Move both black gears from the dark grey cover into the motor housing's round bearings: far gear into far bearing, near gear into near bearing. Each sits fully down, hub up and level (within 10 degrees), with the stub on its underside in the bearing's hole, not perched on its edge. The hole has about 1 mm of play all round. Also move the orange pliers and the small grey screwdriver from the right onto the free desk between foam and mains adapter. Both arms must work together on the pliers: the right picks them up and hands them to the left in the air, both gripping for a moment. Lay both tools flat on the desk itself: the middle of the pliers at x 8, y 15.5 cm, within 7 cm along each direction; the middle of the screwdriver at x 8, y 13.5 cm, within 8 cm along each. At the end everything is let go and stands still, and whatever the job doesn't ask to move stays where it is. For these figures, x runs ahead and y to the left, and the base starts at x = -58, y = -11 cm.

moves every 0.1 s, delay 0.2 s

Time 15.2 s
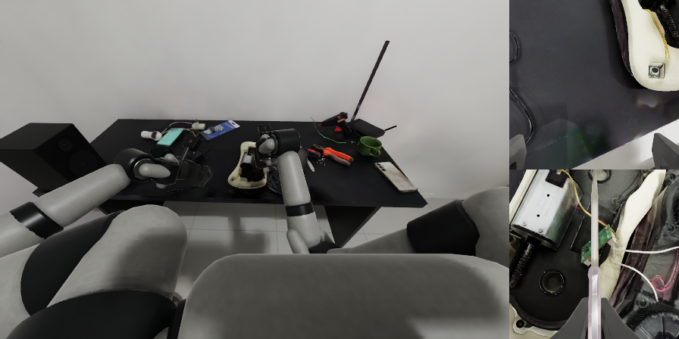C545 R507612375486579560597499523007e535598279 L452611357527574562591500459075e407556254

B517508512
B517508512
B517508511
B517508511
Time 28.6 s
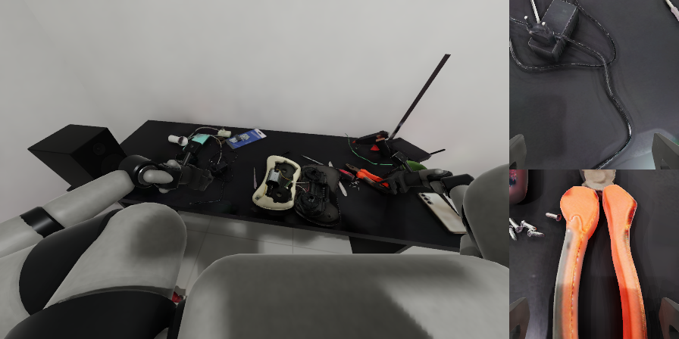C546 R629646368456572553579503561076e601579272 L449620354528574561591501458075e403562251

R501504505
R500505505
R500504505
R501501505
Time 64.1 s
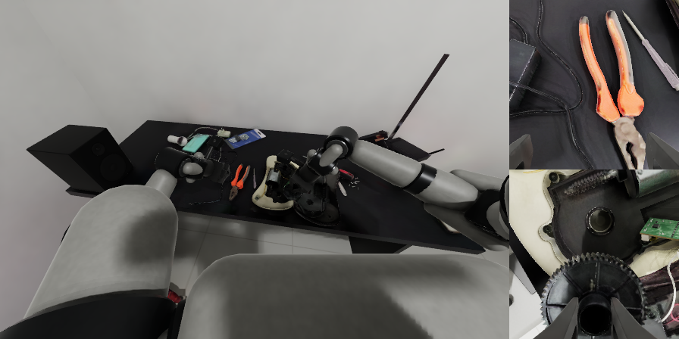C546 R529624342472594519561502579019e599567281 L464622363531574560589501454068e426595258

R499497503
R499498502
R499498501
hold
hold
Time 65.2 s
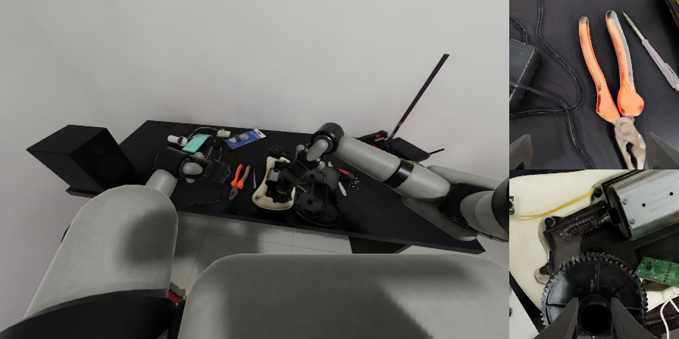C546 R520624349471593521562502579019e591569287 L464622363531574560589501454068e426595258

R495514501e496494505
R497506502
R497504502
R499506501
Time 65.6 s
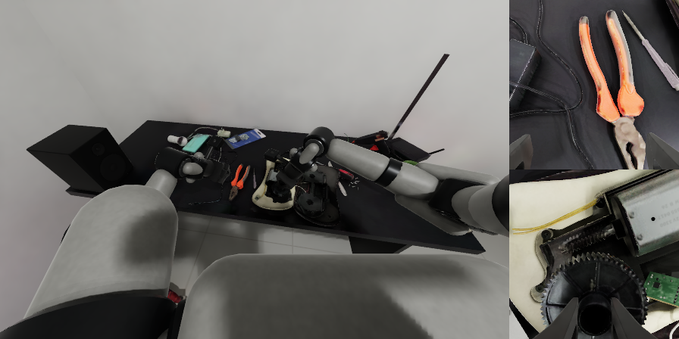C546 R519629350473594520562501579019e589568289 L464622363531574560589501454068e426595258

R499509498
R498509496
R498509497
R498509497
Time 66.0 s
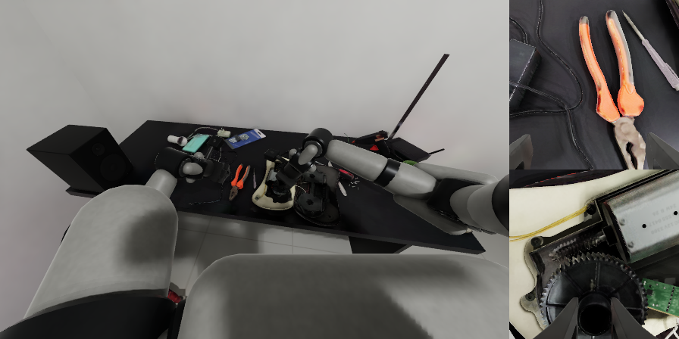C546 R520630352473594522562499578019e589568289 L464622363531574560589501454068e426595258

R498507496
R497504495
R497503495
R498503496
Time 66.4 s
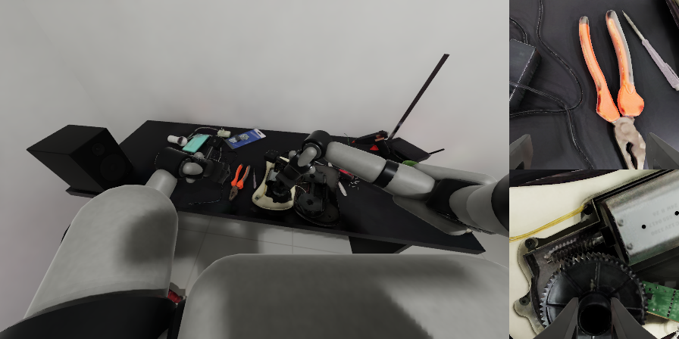C546 R520632352473594522562499578019e589569289 L464622363531574560589501454068e426595258

R498503496
R498503496
R498502497
R499501498
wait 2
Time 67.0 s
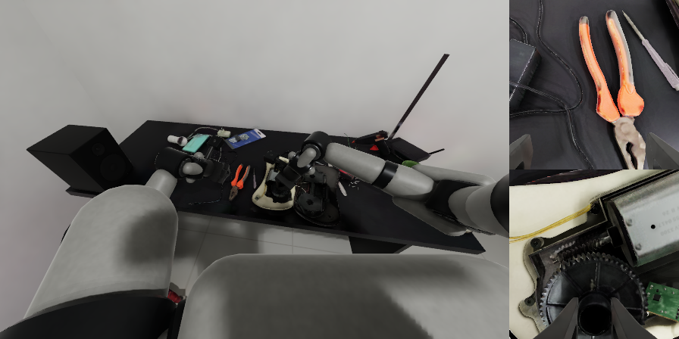C546 R519633351473594521562500579019e588569289 L464622363531574560589501454068e426595258

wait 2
R501503499
R502505498
R503507497
R503506497
R503505499
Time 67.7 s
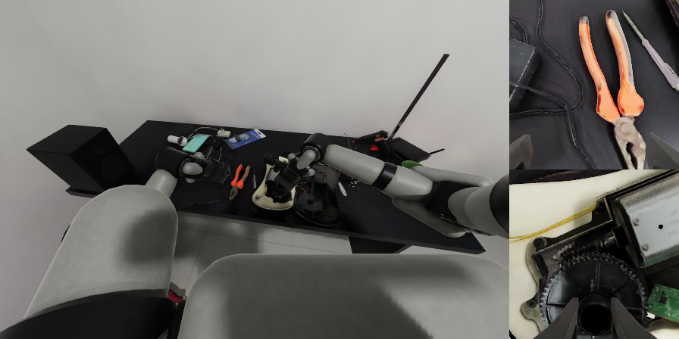C546 R519634350472594521561501579019e588570289 L464622363531574560589501454068e426595258

R501504500
R500503501
R500503501
R500502501
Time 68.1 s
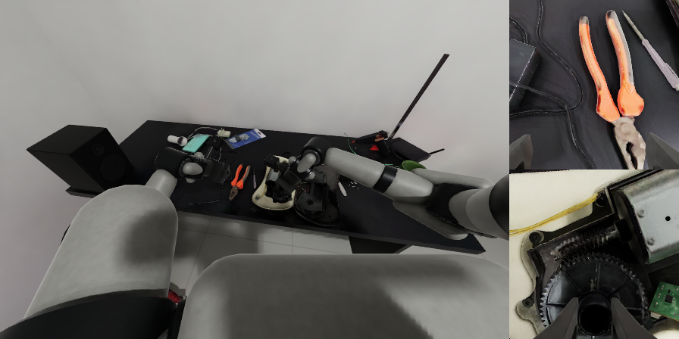C546 R520637350473594521561500579019e589570288 L464622363531574560589501454068e426595258

R498502501
R498502501
R498503500
R499504500
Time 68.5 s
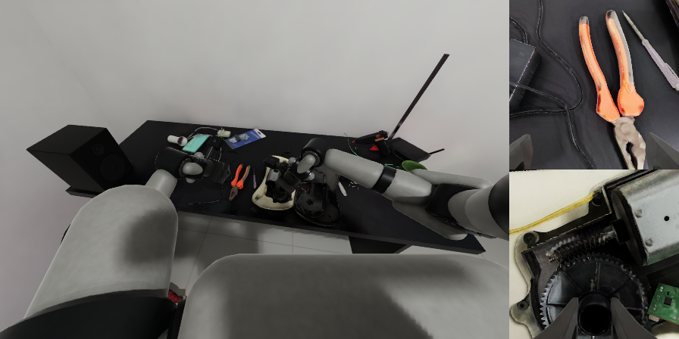C546 R519637350473594521562500579019e588570288 L464622363531574560589501454068e426595258

R499505500
R500503499
hold
hold
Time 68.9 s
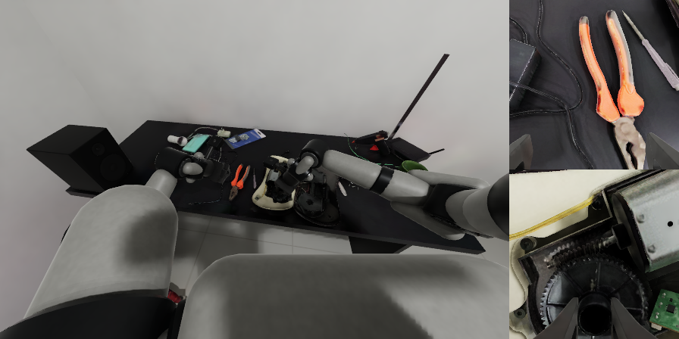C546 R519639350473594521562500579019e588571289 L464622363531574560589501454068e426595258

hold
R500500499500500500516
R500500499500500500516
R499500500500500500511
hold
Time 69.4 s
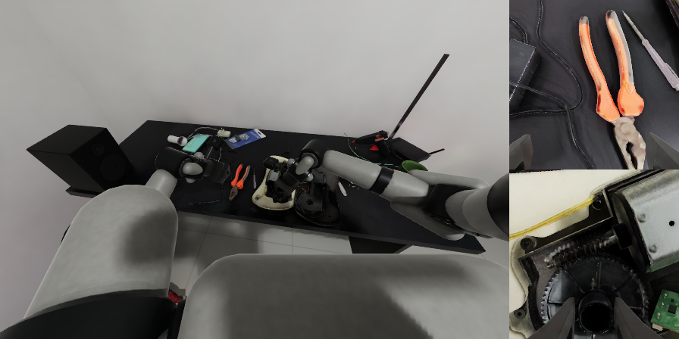C546 R519639350473594521561501579032e588571289 L464622363531574560589501454068e426595258

R501498501
R501498501
R501478502
R503457503
R515450514501501500527
R528455524502501499527
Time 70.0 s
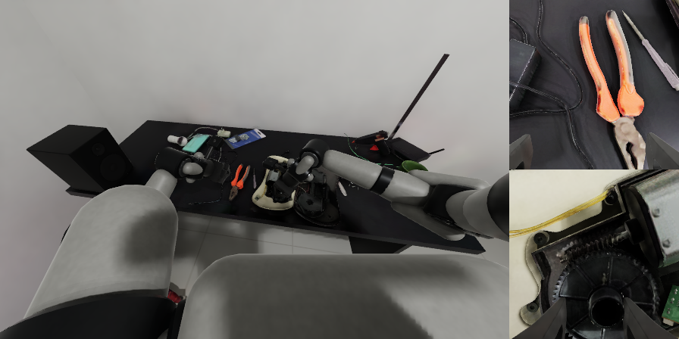C546 R518633348471594518561503579033e589568289 L464622363531574560589501454068e426595258

R537463523500501498515
R539464525
R526476519e509468500
R511488510e503484500
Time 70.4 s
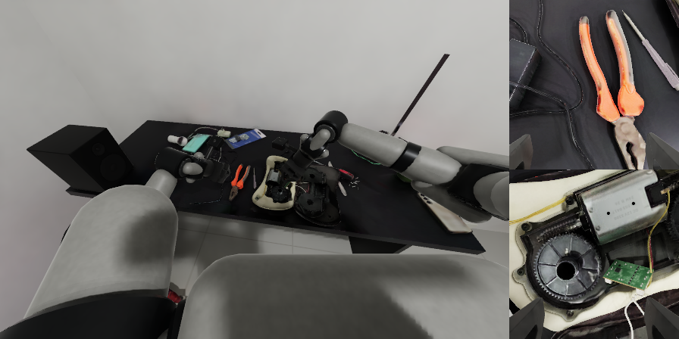C546 R529618356472594518561503579059e593558290 L464622363531574560589501454068e426595258

R499498499
R498501498
R498499499
R498499499
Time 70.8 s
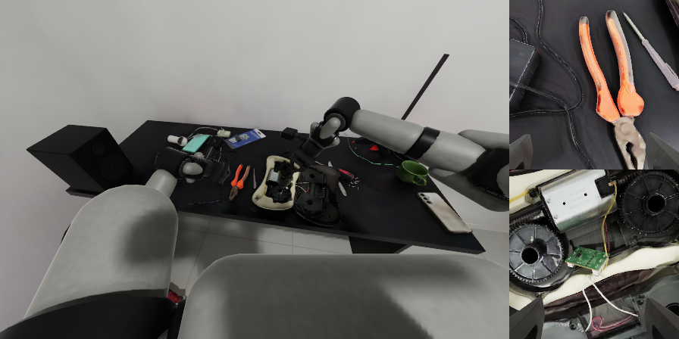C546 R533615360473594521562500578059e595552290 L464622363531574560589501454068e426595258

hold
hold
hold
hold
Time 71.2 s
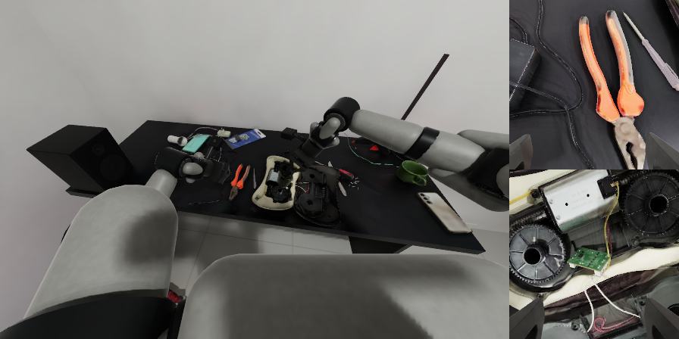C546 R533615360473594521562500578059e595552290 L464622363531574560589501454068e426595258

hold
hold
hold
hold
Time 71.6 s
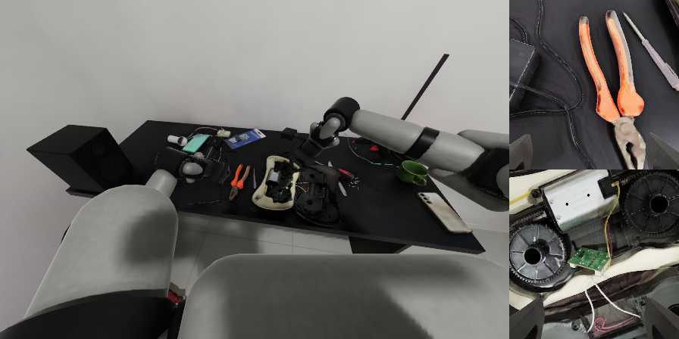C546 R533615360473594521562501578059e595552290 L464622363531574560589501454068e426595258

hold
hold
hold
hold
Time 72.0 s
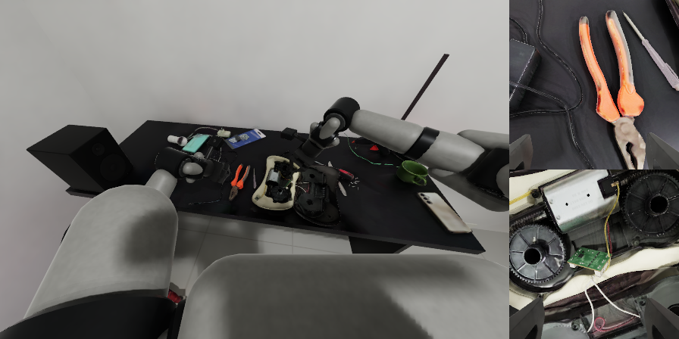C546 R533615360473594521562500578059e595552290 L464622363531574560589501454068e426595258

hold
hold
hold
hold
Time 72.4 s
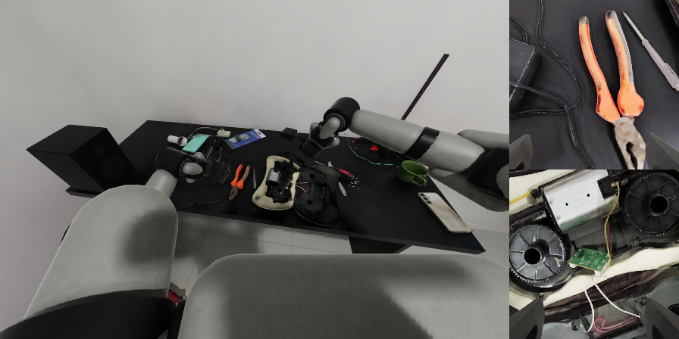C546 R533615360473594521562500578059e595552290 L464622363531574560589501454068e426595258

done
